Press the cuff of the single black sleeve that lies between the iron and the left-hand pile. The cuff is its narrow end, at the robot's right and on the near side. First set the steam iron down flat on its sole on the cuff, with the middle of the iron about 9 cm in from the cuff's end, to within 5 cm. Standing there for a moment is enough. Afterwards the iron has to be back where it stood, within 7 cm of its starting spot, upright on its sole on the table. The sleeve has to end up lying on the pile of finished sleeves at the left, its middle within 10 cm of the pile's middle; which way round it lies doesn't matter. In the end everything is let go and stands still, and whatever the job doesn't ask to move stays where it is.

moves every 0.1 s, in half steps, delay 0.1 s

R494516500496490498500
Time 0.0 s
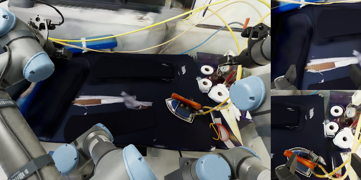C557 R600625363503586550600499495088 L418626374502588548600502492088

R486530501490480496500
R476556501484464491493
R470570501481458489493
R460592500479452489490
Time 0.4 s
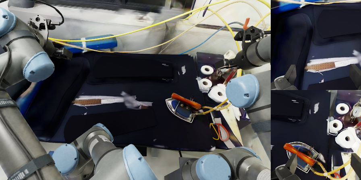C557 R597631363500589545599495510084 L418626374502588548600502492088

R454604502479454489500
R450614504479452489494
R450612504479454489500
R450612502479454489494
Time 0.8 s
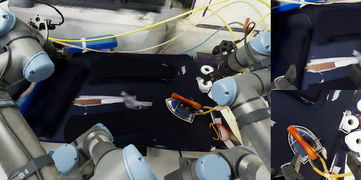C557 R589650364495595531591492540076 L418626374502588548600502492088

R450612502479454489500
R452610502479452489493
R454606502479452489500
R460590500479452489494
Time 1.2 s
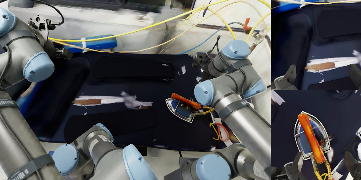C557 R580671364495599516574493567069 L418626374502588548600502492088

R466578500479454489500
R476554501482460491494
R482538501486468493500
R492516500492482496500
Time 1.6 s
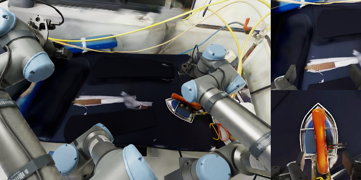C557 R575684364499600502553499585063 L418626374502588548600502492088

R496508500496492498500
hold
hold
hold
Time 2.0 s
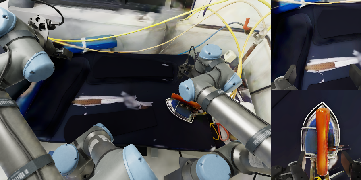C557 R574686364500600500548500588062 L418626374502588548600502492088

hold
R504516500
R508532498
R516556497
R518568495
R516578497
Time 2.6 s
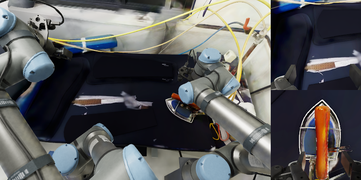C557 R576692364500600500548500588062 L418626374502588548600502492088

R510580496
R506568498
R502556498
R502536498
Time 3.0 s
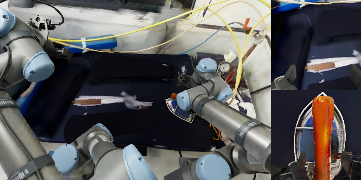C557 R577705364500600500548500588062 L418626374502588548600502492088

R500526498
R500512498500502500460
R500506500500502500460
R500502500500500500460
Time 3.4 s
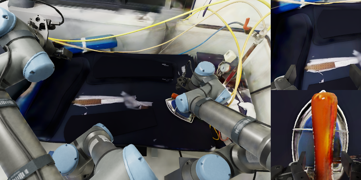C557 R577710364500600500548500588052 L418626374502588548600502492088

R500502500500500500460
R502500500500500500468
R502500500500500500467
R502500498500500500467
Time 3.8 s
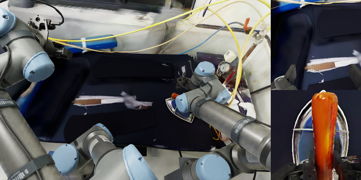C557 R577710364500600500548500588033 L418626374502588548600502492088

hold
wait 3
R500488500
R500474500
R488450499502494500490
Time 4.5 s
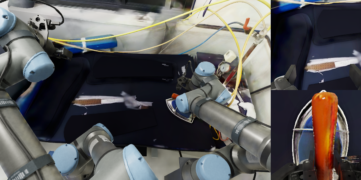C557 R578709363500600499548500588033 L418626374502588548600502492088

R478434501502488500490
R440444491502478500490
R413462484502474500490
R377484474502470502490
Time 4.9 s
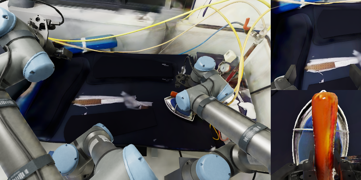C557 R571700362501600500540500592033 L418626374502588548600502492088

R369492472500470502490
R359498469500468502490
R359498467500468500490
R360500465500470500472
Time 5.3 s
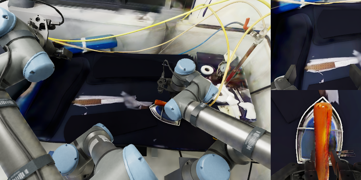C557 R548699356500600500521500598024 L418626374502588548600502492088

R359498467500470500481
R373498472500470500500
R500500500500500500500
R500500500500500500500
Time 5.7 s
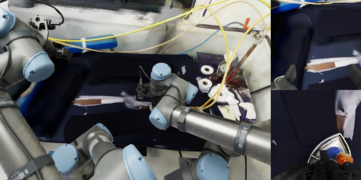C557 R525698351500600500504500600000 L418626374502588548600502492088

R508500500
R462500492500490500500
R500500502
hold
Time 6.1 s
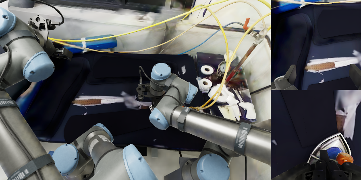C557 R526699351500600500504500600000 L418626374502588548600502492088

hold
hold
R506486502500504500514
R516472505500508500506
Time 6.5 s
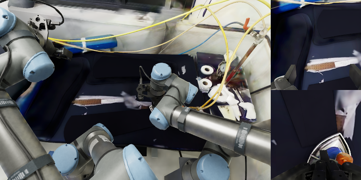C557 R526698351500600500504500600001 L418626374502588548600502492088

R534454510500512500527
R547448512500514500515
R569452517500516502540
R581460522500516502530
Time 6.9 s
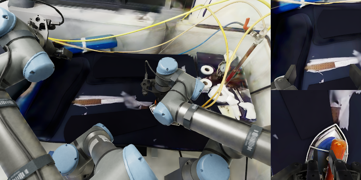C557 R533691352501600500512500599024 L418626374502588548600502492088

R579474522500516502534
R569480519500514500523
R551488513500512500511
R540490510502510500500
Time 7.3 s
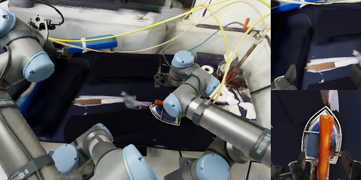C557 R547686356500600500522500598062 L418626374502588548600502492088

R520494505502506500500
R508498502
hold
hold
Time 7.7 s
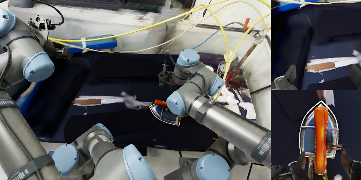C557 R550685357500600500525500597062 L418626374502588548600502492088

R502516500
R504534500
R506558498
R508568498
R508576498
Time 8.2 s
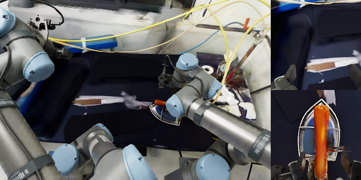C557 R551692357500600501525500597062 L418626374502588548600502492088

R508578500498500500500
R506568498
R506556498
R504536498
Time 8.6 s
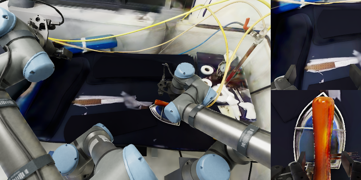C557 R552706357500600500525500597062 L418626374502588548600502492088

R502526500
R500510500500500500460
R500504500500500500460
R500500500500500500460
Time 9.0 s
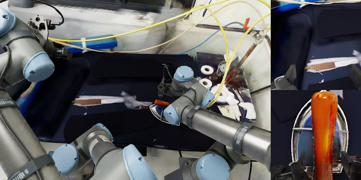C557 R553710357500600500525500597052 L418626374502588548600502492088

R500500500500500500460
R500500500500500500468
R500500500500500500468
R502500500500500500468
